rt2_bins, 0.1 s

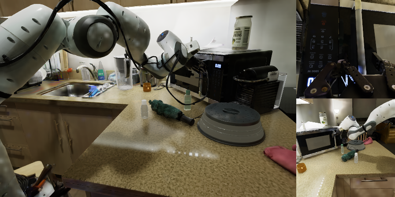R 940 -17 196, 80 -14 -58, 18 98 0, 54. Camera 79 -511 387, 63 70 -33, 73 -68 -4

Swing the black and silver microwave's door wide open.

0 128 128 128 128 128 128 216
